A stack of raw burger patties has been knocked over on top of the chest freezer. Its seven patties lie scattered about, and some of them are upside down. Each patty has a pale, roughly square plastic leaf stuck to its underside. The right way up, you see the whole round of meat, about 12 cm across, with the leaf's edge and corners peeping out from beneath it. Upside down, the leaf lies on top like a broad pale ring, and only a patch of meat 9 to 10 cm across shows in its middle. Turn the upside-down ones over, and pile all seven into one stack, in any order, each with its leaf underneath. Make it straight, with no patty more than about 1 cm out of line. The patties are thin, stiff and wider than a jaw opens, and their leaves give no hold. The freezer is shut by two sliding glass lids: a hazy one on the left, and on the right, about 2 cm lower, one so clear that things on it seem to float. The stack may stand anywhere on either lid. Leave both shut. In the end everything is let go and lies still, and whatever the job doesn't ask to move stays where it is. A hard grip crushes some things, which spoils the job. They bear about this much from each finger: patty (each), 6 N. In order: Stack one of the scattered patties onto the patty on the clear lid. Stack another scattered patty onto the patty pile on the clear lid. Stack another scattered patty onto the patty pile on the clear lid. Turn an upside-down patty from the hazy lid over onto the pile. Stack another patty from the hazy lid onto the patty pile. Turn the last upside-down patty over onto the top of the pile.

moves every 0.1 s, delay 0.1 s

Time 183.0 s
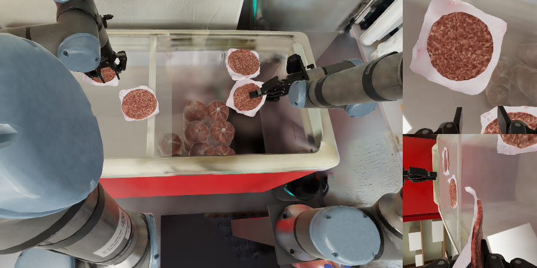C569 R549672352407534487534594504012 L434673363499600499594501534045

R500512500 L477491504
R500512500 L477491504
R500511500 L478491504
R500509500 L483493503
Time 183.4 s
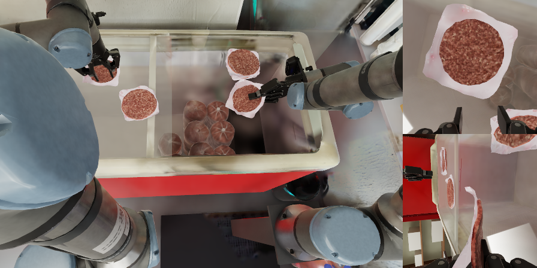C569 R549675352407534487534594504012 L429671364499600499594501534045

R500508500 L485493503
R500507500 L486493503
R500506501 L486493503
R500506501 L486494502
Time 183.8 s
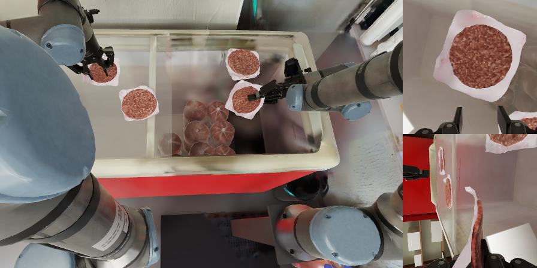C569 R549677352407534487534594504012 L425670364499600499594501534045

R500505501 L487494502
R500505501 L488494502
R500504501 L489494502
R500504501 L489495502
